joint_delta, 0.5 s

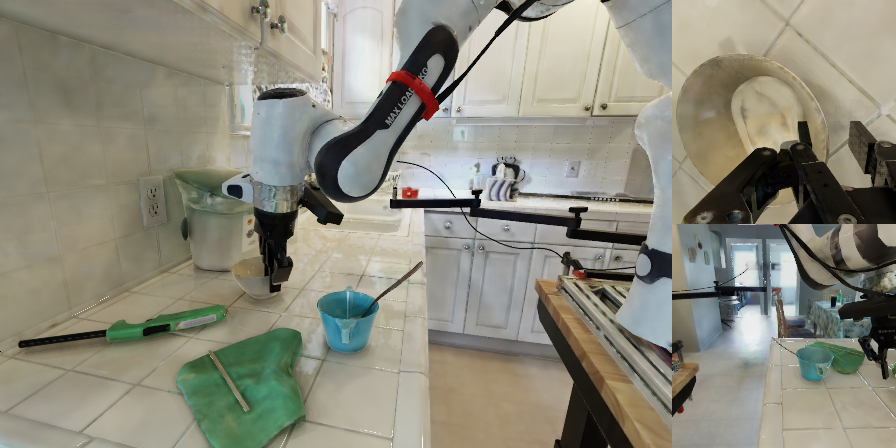R joints 9 36 0 -105 -28 148 -10, 676 73 53, 19 -22 -96, -64 71 -29, 35. Camera 402 618 311, 25 -94 -23, -96 -27 1

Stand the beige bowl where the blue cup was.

R497511498512500506497465
